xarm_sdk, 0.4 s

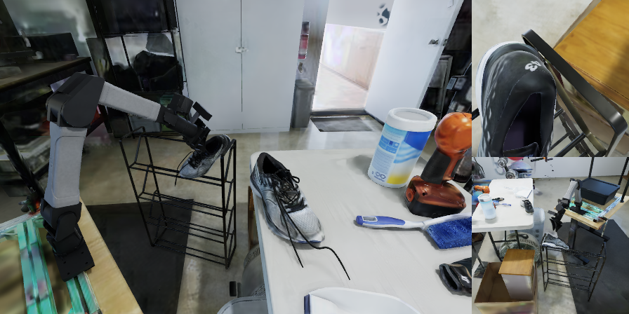R 511 102 -18, 74 3 -67, -14 -97 -20, 34. Camera 70 -602 448, 57 63 -53, 73 -68 -2
arm.set_servo_cartesian([511.2, 101.5, -18.1, -163.7, -46.0, -20.2])
arm.set_gripper_position(390)

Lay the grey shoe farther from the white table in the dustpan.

arm.set_servo_cartesian([525.5, 106.6, -25.3, -163.0, -46.0, -22.2])
arm.set_gripper_position(397)
